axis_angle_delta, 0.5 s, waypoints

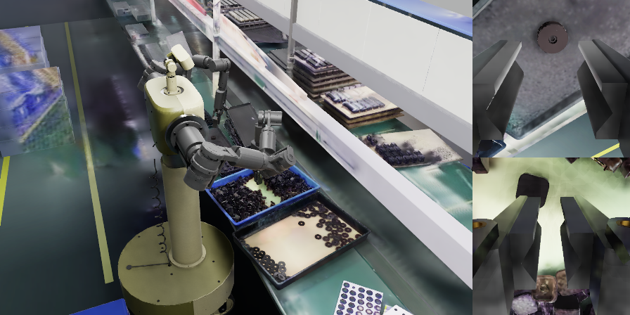R 362 -56 34, 0 1 -100, 23 -97 -1, 11. L 317 407 105, -17 0 -99, -60 -79 10, 32. Camera -334 -1516 1267, 31 77 -56, 93 -37 0

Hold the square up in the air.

right position: 0.7 0.7 1.3; rotation: 0.01 -0.01 -1.00 22.0; gripper: 3.5
left gripper: 3.3
